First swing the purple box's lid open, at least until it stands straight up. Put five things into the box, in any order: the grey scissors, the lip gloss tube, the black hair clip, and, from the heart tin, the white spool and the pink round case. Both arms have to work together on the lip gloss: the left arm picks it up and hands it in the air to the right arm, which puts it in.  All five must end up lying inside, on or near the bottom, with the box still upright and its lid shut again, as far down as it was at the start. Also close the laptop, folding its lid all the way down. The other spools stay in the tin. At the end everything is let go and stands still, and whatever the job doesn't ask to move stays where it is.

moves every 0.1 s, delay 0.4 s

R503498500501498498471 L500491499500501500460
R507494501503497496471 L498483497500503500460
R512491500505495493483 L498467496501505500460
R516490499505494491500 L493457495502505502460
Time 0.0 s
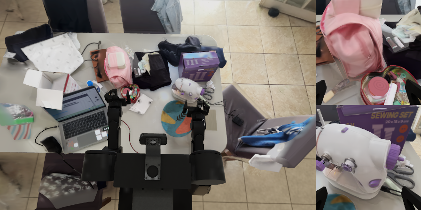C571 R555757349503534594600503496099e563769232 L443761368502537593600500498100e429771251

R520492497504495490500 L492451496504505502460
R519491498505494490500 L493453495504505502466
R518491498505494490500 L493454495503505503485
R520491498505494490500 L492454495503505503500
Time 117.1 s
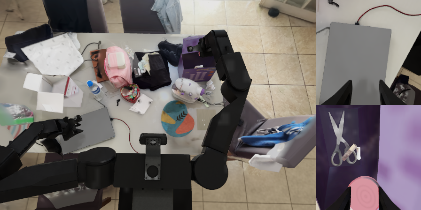C571 R566734415497596528487471595035e582667335 L400741305538590520547499412034e364645245

R501507501
R501514501500499501500
R501529501498499502500
R500540500497499503500
R499540497496500501500
R499542496497500501500
R498540500
R499536497497500501500
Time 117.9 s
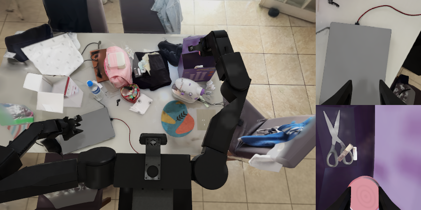C571 R567736418494595531487469594035e582668335 L400741305538590520547499412034e364645245

R498540494496499500500
R498538498
R499542495
R499544492
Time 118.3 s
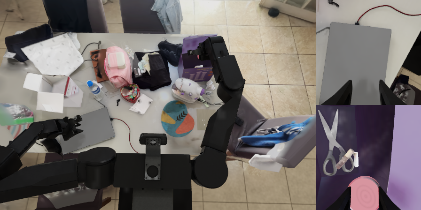C571 R567749418492595530488469594035e579675337 L400741305538590520547499412034e364645245

R499540493
R498534494
R497527495
R498525495
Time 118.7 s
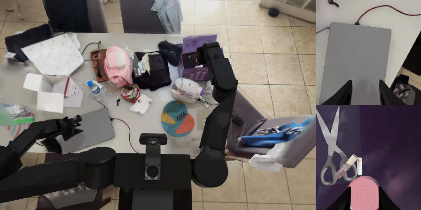C571 R567760419492595529487470594035e574681339 L400741305538590520547499412034e364645245

R498523496
R498522495
R498520495
R499519495
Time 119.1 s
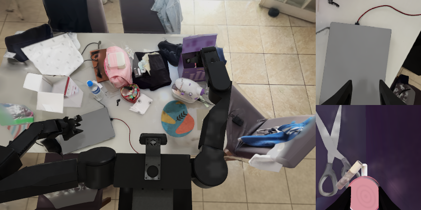C571 R567769419492595529487470595035e570686340 L400741305538590520547499412034e364645245

R499516495
R499516494
R499517495
R499518495
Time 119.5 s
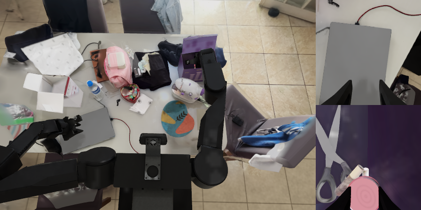C571 R567773419492595529487470595035e566689341 L400741305538590520547499412034e364645245

R497516494498501500514
R498512494498501500510e500507499
R498509495499500501506
R493510495499501504500
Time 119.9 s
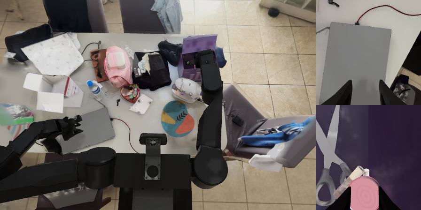C571 R567775419491595529487470595035e563691341 L400741305538590520547499412034e364645245

R495511493498499503500e500505499
R498511493498500502500
R507510494498499496500
R499505496
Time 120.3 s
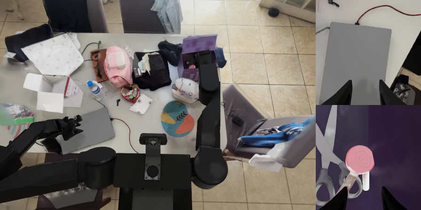C571 R568775420494595529487470594045e561693342 L400741305538590520547499412034e364645245

R498502499
R496499500
hold
R499499501
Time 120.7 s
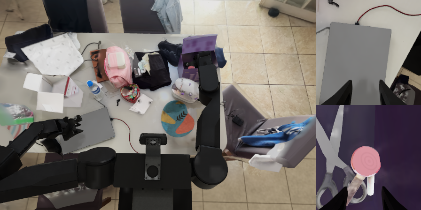C571 R567778418494596528486472595045e561694342 L400741305538590520547499412034e364645245

R500498501
R502499501
R501498501
hold
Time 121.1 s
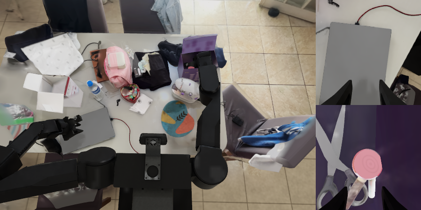C571 R566779418492596527487472595045e561694341 L400741305538590520547499412034e364645245

hold
hold
R500495500
R500490500
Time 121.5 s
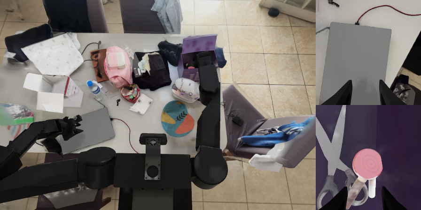C571 R567779418492596527487472595045e561694341 L400741305538590520547499412034e364645245

R500477501
R498464504
R496455506502499502500
R494455504502498502500
R493451502502498502500
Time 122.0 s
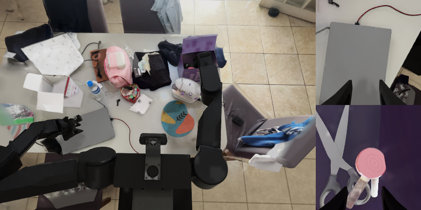C571 R567778416494596526487474596045e564692341 L400741305538590520547499412034e364645245

R494446500502498503500
R496440496504499503500
R498439491505500502500
R497447476503499505500
